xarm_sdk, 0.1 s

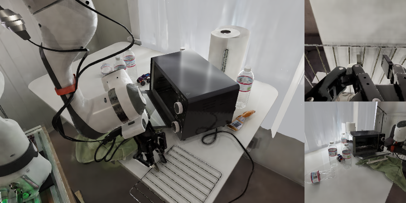R 372 -238 19, 12 -44 -89, 97 24 1, 37. Camera 159 -572 608, 41 67 -62, 82 -57 -7
arm.set_servo_cartesian([372.1, -238.1, 18.6, 179.7, 27.0, 103.9])
arm.set_gripper_position(361)

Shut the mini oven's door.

arm.set_servo_cartesian([370.2, -232.2, 30.1, 179.6, 27.1, 103.9])
arm.set_gripper_position(360)
